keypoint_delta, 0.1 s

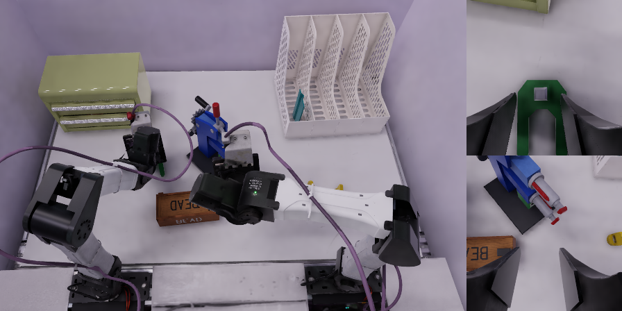R 29 733 377, -1 52 86, 99 -11 7, 47. L -244 911 546, -21 59 78, 97 1 25, 51. Camera 952, 2 86 51, 100 -2 0

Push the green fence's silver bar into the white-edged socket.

R500500500496501499505500500 L501495506496497502504498504
